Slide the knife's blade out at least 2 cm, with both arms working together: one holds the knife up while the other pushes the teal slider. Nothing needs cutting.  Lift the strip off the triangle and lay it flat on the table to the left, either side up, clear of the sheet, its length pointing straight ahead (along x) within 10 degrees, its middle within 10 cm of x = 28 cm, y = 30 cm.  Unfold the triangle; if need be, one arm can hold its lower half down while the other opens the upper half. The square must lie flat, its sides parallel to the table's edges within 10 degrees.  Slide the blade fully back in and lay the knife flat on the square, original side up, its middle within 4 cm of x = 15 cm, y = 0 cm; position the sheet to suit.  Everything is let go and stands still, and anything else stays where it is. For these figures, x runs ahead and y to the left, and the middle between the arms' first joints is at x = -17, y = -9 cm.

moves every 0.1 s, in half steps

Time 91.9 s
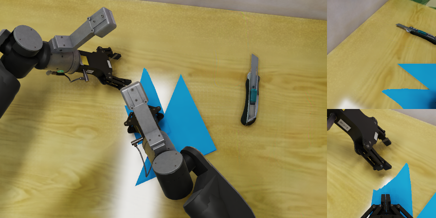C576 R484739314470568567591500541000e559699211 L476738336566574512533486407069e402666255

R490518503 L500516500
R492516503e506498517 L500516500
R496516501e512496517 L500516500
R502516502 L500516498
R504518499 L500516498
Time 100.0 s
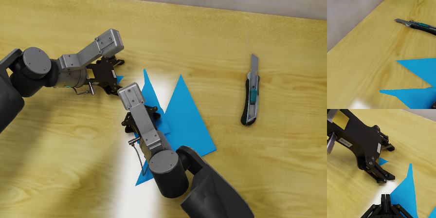C576 R482743315469568567591500541000e560698214 L478743333564574521533498406069e398663253

R501506496 L496506497
R501506496 L494504497
R501506496 L494504497
R501506496 L496504499
R501506496 L498504498
R501506496 L498504498
R501506496 L498504498
R501506496 L498502498
R501506496
R502506498
R501506496
R501506496
R501506496
R518476485498500500540 L500484498
R535446475498500500540 L502466498
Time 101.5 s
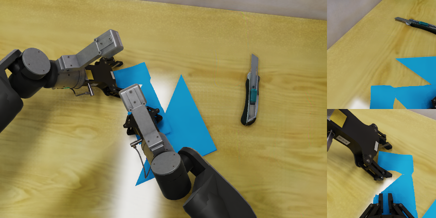C576 R484741312470569566591500542018e562698212 L477742332563575521534497406069e397663253

R553452475499500504540 L523462493499502506460
R559472476499502506532 L545466488499502510460
R560490478498502502519 L553472487501504508460
R555490477499502504508 L558480480499504510471
R563490474499502506500 L560484478500502512483
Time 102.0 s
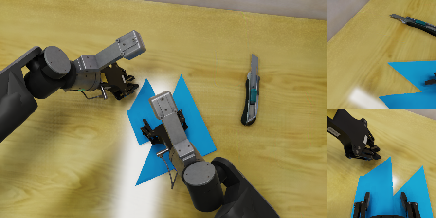C576 R499737306468570564591504541059e573697204 L484739327553583518535497406013e398662255

R557492476 L562482480499504510493
R557490476499502504500 L560484480499504510500
R561488474 L562484480500504512500
R558490478499502504500 L560484478499504510500
R552492479 L551490487501504506500
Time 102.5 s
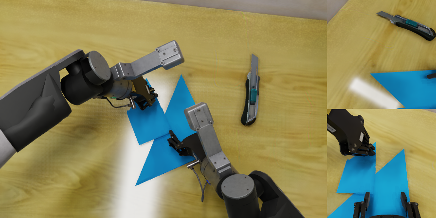C576 R513736299466570562591508540059e586692195 L496739320543589514534498406008e405665260

R548490482501502504500 L539498493501502504500
R542490484 L532502496501502504500
R532490486498502502500 L528500498
R521490491 L522496501502502500500
R510492499 L515502504
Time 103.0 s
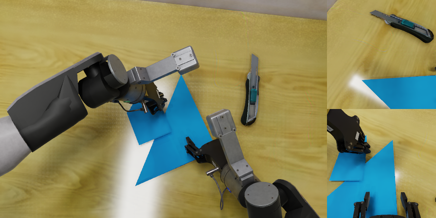C576 R522736295466571562592510539059e593688190 L500741318539591513534498406008e410667262

R500492502 L513508506
R497490504 L511508507
R496490503 L513506504
R496490503 L513500504
R497490504 L513500504
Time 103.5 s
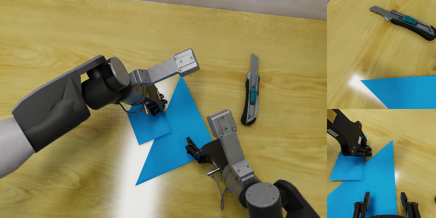C576 R522736295466571562592510539059e593688190 L500744318539591513534498406008e411668262

R499494504 L511502507
R498496502 L509506505
R498496502 L506506501
L504504499e501494506
L504504499e501494506
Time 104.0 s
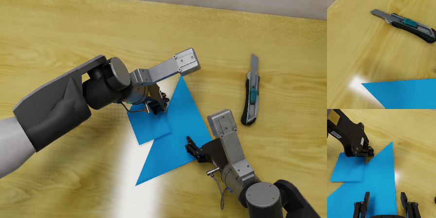C576 R522735295466571562592510539059e593688190 L501744319540590514534499406006e411668262

L502504498
L502504498
L502504498
L502504498
L502504498
L502504498
L502504498
L502504498
L502504498
L502504498
L496504497
L487504494
L470504490500506502500
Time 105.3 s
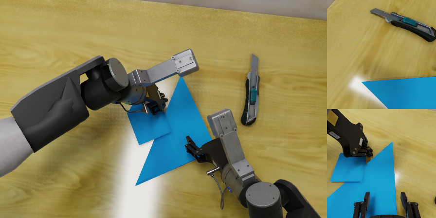C576 R522735295466570562592510539059e593688190 L501744319540590514534499406006e410667262

L458504487500510502500
L450506490500510502500
L451504492500510502500
L449504495500510502500
L500500500500500500500
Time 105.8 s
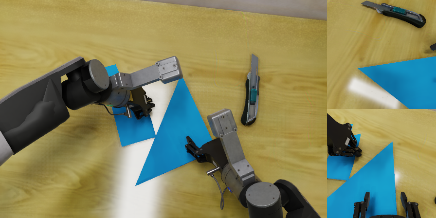C576 R522735295466570562592510539059e593688190 L492744316542590509525498403006e404663260

L500500500500500500500
L531500502
L536500501
L524500499
L528500500e515508508
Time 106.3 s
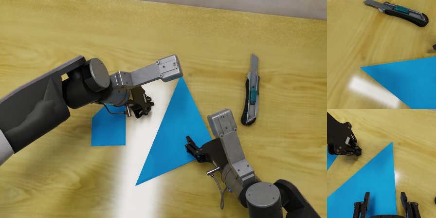C576 R522735295466570562592510539059e593688190 L493744316542590510526499403006e404663260

L522500497
L508500497
L508500497
L496486497501506494500
L485472494502510488500
L473476497506516481500
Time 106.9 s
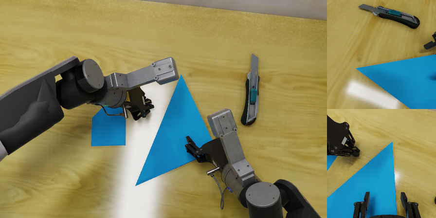C576 R522735295466570562592510539059e593688190 L492743315545589508522497403006e402662259

L476484499505518479500
L473496497504514483500
L488496502505508491500
L492496501503508494500
L496492499505510489500
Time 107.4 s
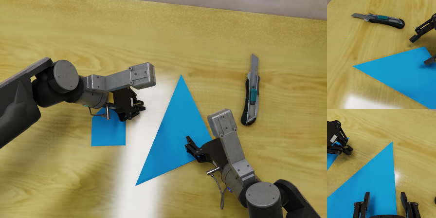C576 R522735295466570562592510539059e593688190 L487742313558582504510498401006e396659255

L488494502505510489500
L490494499503510490500
L490494501503508490500
L490494501503508490500
L496494503503506494500
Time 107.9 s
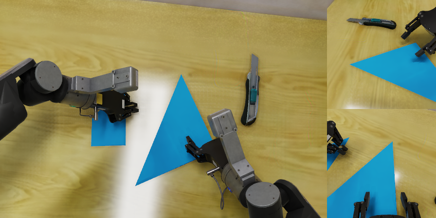C576 R522735295466570562592510539059e593688190 L484742312564577501503498400006e394658253

L503494506
L507492505
L506492503
L508492503
L508490503
L506492503
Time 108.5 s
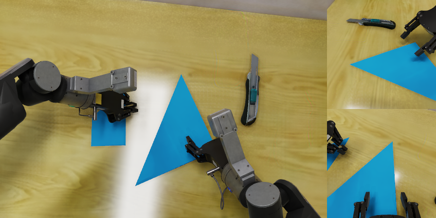C576 R522735295466570562592510539059e593688190 L484742312564576501502499400006e394658253

L504494503
L503496504
L502498502
hold
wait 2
L494504501
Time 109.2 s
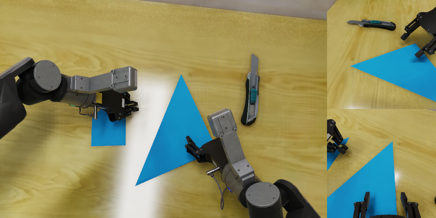C576 R522735295466570562592510539059e593688190 L484741313565576501502500400006e394658253

L490508501
L486510500500498502500
L486512498
L488514498
L490516499
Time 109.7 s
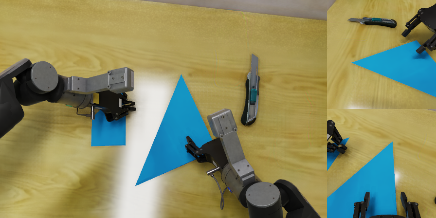C576 R522735295466570562592510539059e593688190 L482743313565576502502500400006e394658253

L494514499
L497510496
L499506496
L497504496
L497504496
L497506496
L497504496
L497504496
L497504496
L498504498
L498504498
L498504498
L498504498
L498504498
L490504497
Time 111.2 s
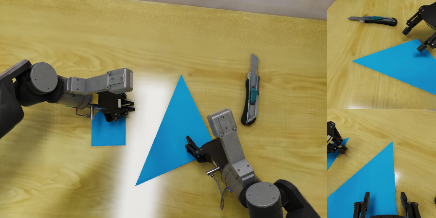C576 R522735295466570562592510539059e593688190 L482744313565576502503501400006e394658253

L481504496
L472504500
L464504503498502502500
L460504505
L459504509500502502500
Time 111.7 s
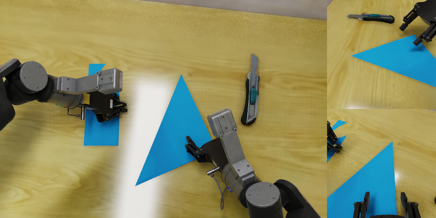C576 R522735295466570562592510539059e593688190 L476744313565576500500500400006e393657252

L459504509500504502500
L459504509
L461504511501502504500
L465504509
L471502508
